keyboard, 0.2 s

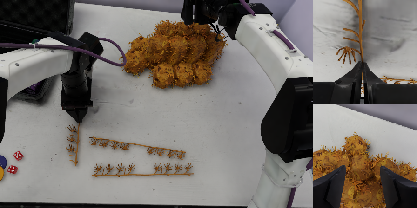R 174 524 594, -28 52 80, 94 0 33, 55. L -128 702 325, -1 100 -2, 100 1 7, 3. Camera 717, 11 87 48, 99 -13 0

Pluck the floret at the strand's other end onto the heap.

R> d1 r14 s6 i1 L> x3
